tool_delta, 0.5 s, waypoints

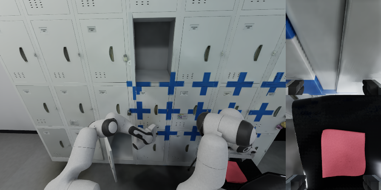R 671 859 615, -3 100 1, 100 3 -6, 76. L 127 871 941, 73 1 68, 0 -100 1, 78. Camera 1015, -1 45 89, 100 1 0

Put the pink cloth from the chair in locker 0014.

R500525510496499499501 L506494504499501501501
